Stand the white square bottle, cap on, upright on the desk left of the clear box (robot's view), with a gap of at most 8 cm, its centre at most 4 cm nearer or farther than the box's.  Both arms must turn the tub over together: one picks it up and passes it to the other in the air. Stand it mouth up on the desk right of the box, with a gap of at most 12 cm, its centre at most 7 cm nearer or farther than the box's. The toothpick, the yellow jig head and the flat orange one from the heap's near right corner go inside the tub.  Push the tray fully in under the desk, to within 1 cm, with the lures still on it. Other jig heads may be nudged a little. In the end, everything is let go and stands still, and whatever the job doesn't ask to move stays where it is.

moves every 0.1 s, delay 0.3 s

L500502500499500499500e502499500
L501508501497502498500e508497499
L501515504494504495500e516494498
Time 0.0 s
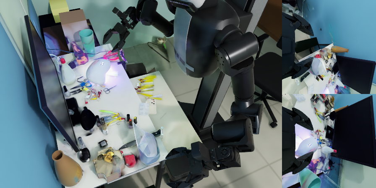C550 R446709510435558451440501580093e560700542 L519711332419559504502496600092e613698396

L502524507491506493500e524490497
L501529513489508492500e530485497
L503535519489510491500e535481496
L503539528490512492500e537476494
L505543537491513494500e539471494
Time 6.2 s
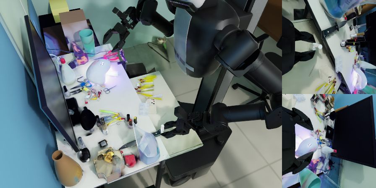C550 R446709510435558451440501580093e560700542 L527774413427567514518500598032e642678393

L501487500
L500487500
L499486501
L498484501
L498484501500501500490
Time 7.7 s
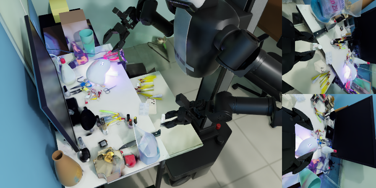C550 R446709510435558451440501580093e560700542 L527753417428567516521500598032e647669388

L499485501
L498486501
L499492500
L499497499
hold
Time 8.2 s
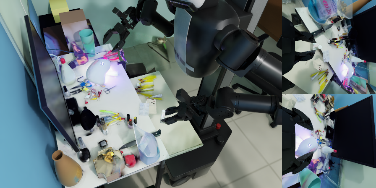C550 R446709510435558451440501580093e560700542 L526746418428567517522500598032e648667387

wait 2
L493500499500501500490
L488501499500502500490
L484500499
L485502500500502500490
L485501501500503500490
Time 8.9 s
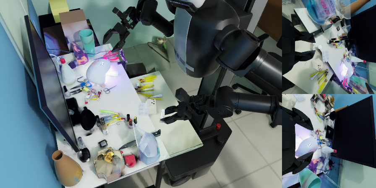C550 R446709510435558451440501580093e560700542 L524745417428567517523500597032e646669387

L485501500
L487501500
L488502501500502501490
L487502501
L485502499500502500490
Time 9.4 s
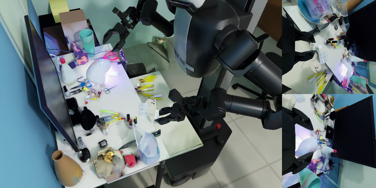C550 R446709510435558451440501580093e560700542 L517746417428567519526500597032e641675385

L484502500
L484502500500502500490
L485502501
L489501500
L493506502501501500490
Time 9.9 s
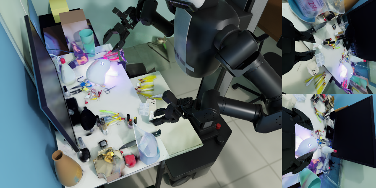C550 R446709510435558451440501580093e560700542 L510747416429567521529500596032e635680384

L495512502
L495514501
L495514501500501500490
L497509501
L499505501
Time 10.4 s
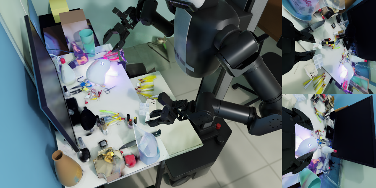C550 R446709510435558451440501580093e560700542 L506750416429567523530500595032e630684383

L499503501
L500503501500501500521
L500501501500500500521
L500500501500500500519
L500500501500500500508
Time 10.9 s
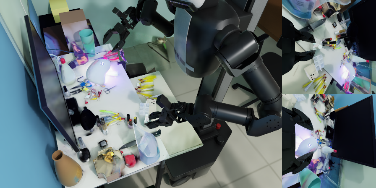C550 R446709510435558451440501580093e560700542 L505754416430567523531500595033e628685383

hold
hold
hold
hold
L504496499
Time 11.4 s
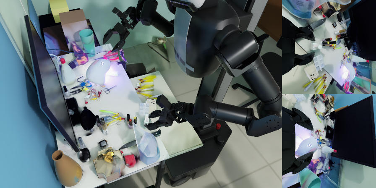C550 R446709510435558451440501580093e560700542 L505754416430567523531500595051e629684383

L508492498
L511491495
L511491494
L509492495
L509491496
L510491495
L510490495
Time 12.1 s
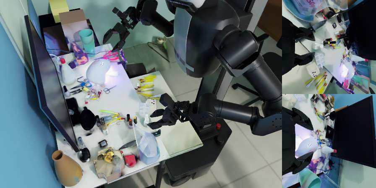C550 R446709510435558451440501580093e560700542 L509750415430567523532500595051e632681382

L510490495
L509492496
L505496497
L501499498
hold
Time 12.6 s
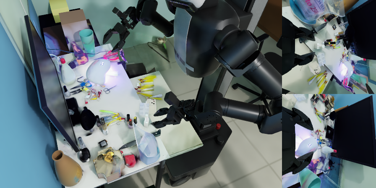C550 R446709510435558451440501580093e560700542 L514745414430567523531500595051e637676381

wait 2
R500501499501499500500e500500501
R499505495502497501500e501498505
R499511489504493502500e502496510
R502518485507490501500e503494515
R504524479508487501500e503492520
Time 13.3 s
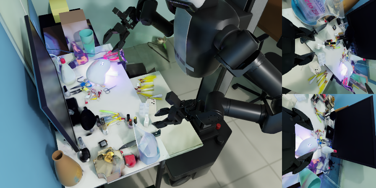C550 R445709510435558451439500580093e560699543 L514745413430567523531500595051e638675381

R507529473508484502500e504490523
R514536469507482502500e506487525
R522541466506480502500e506485527
R532545465505480501500e505483529
R541547465504480499500e503481529
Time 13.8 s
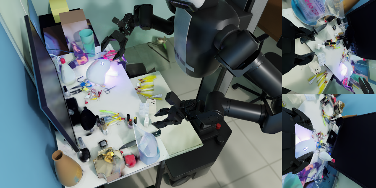C550 R447720497445561443422486561093e561695553 L514745413430567523531500595051e638675381

R551548465502479498500e501480529
R559547469499480498500e501478529
R567545476497482496500e501477528
R572541483496484494500e500477525
R573535490496486494500e498477523
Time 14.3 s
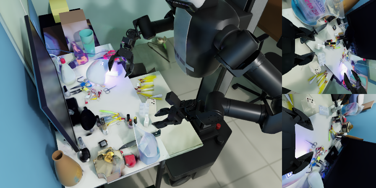C550 R464738480464561430407481531093e562687566 L514745413430567523531500595051e638675381

R573530496495488493500e497477522
R569523502495491492500e496479519
R562518507496493493500e496481516
R554512508496494494500e496483513
R545509509497496494500e496487510
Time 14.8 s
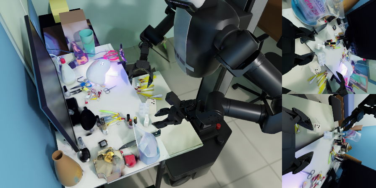C550 R498753472488555417401490508093e561676578 L514745413430567523531500595051e638675381

R533506508498497495500e497490507
R520504506499498497500e498494504
R508502503e499497502
R504501501
R502501500
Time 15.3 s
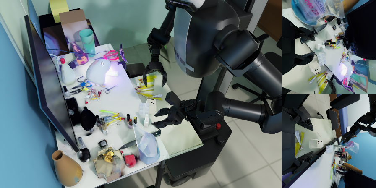C550 R519757476499550413400499501093e559669583 L514745413430567523531500595051e638675381

R502501500
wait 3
R493510492500500500492
R485520483500500500492
R483518482500501500494
R486516479500501501494
R489519474
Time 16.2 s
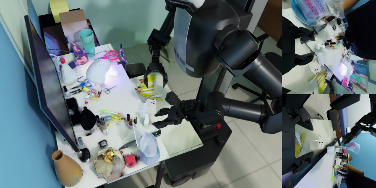C550 R520761474500550413400500500090e559671582 L514745413430567523531500595051e638675381

R491515477
R494513476
R497516472
R499510478
R497504490
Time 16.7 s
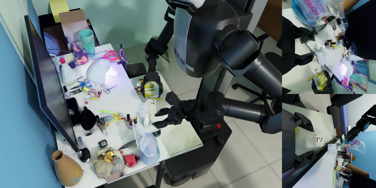C550 R514770464499550414400500501082e557683572 L514745413430567523531500595051e638675381

R497501497500500500460
R499500498500500500460
R499500499500500500460
R499499499500500500460
R499499499500500500460
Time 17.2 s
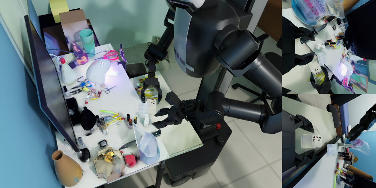C550 R514774457499550414400500501058e556688567 L514745413430567523531500595051e638675381

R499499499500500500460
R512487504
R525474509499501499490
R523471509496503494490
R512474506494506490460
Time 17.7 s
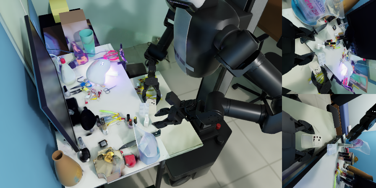C550 R514773457499550414400500501058e557687567 L514745413430567523531500595051e638675381

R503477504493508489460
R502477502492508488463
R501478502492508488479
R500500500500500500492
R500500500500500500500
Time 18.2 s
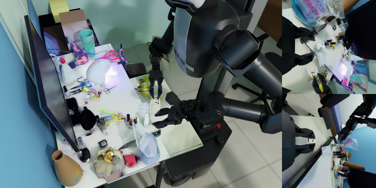C550 R520759460497542409402514510015e563680574 L514745413430567523531500595051e638675381

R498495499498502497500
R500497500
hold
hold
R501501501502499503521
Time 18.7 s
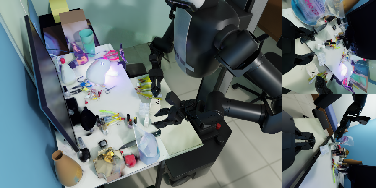C550 R520756460496538408403521513000e564679574 L514745413430567523531500595051e638675381

R501502501504498505521
R502503501505498506538
R502503500505498507527
R503503500505498507538
R502503500505498506527
R503503500505497506538
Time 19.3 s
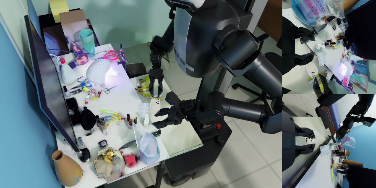C550 R520757460494544410401512512036e564678575 L514745413430567523531500595051e638675381

R502503500505497507527
R502516499503498504517
R502530497500499501506
R500528498
R499524498
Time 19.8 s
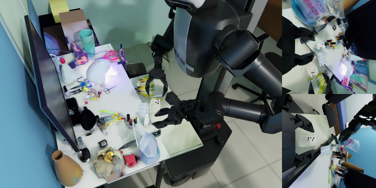C550 R520759460492550414400500509080e564677575 L514745413430567523531500595051e638675381

R499524496
R499518497
R499509498
R499502499500500500460
R500501499500500500460
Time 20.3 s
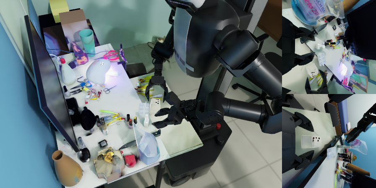C550 R521772459492550414400500509083e563684569 L514745413430567523531500595051e638675381

R499500499500500500460
R499500499500500500460
R499500500500500500460
R499500500500500500460
R500500500500500500460
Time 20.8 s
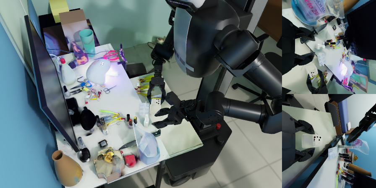C550 R521773458492550414400500509058e563685568 L514745413430567523531500595051e638675381

R505484502498502498490
R510468504496503495490
R510466505494505491490
R505470504492507489490
R502474503491508488490
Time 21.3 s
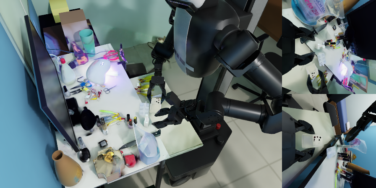C550 R521769458492548413401503511058e564683570 L514745413430567523531500595051e638675381

R501474503491508487490
R500474503491509487490
R500474503490509487490
R501475503490508487490
R501475502490508487490
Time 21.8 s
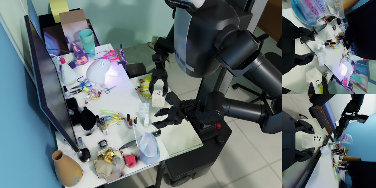C550 R523754459488536407406527522058e569677574 L514745413430567523531500595051e638675381

R501474502491509487490
R501474502491509487490
R501485501494505493490
R501497501
hold
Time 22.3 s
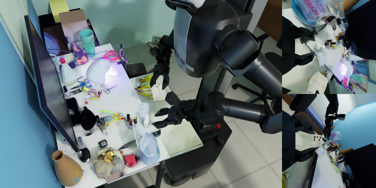C550 R522739460479521404422555529058e575672576 L514745413430567523531500595051e638675381

hold
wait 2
R496497500499502498490 L500494503505499500500
R492495498497503495490 L500489506509498499500
R490494497496503495490 L499486505510497499500
R491495497497502497490 L499489503507498500500
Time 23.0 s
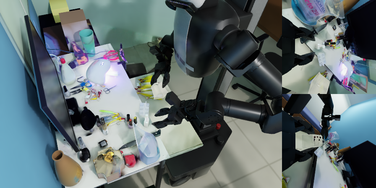C550 R522738460478520404423557529058e576671576 L514744414430567524531499595051e638675381

R491494498497503497490 L499490502507498500508
R490493497496503495490 L500488505510497499508
R489493497496503495490 L499486505510497499506
R490494497497502497490 L499490503507498500500
R491494497497503497490 L499490503507498500500
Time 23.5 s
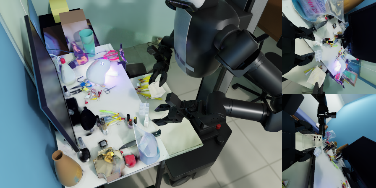C550 R518735459474516405432567530058e576672575 L514738417429563533527480594056e640676384

R489493497496503496490 L499488505510497499500
R488493497496503495490 L498487505510497499500
R491494497497502497490 L498490502507498499500
R491494497497503497490 L497490503508498499507
R489493497496504495490 L496488505511497499507
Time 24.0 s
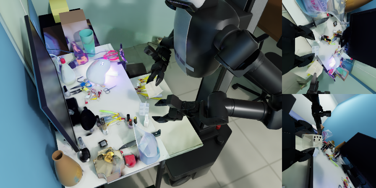C550 R513733458471513405438573529058e576673574 L514733420429558540524466591058e641677388

R487492496495504494490 L496489505511497499506
R487492496495504495490 L495490504511496499506e498504505
R486491496495504495490 L494490505512496499500e497505505
R487492496496503495490 L495492504510497499500
R487492497496503495490 L494493504511497499505
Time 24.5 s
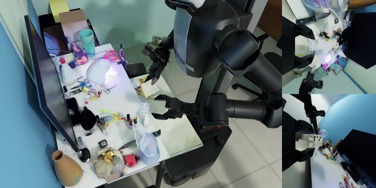C550 R508730457466509406447580527058e576675572 L513727423428551547519449584065e639680392

R487492497495504494490 L493493505512497499500
R488492496496504495490 L493494504511497499500
R488491496496504495490 L492493505511497499505
R487491496495504494490 L491494505512496499500
R487492497495504495490 L491495505511497499500
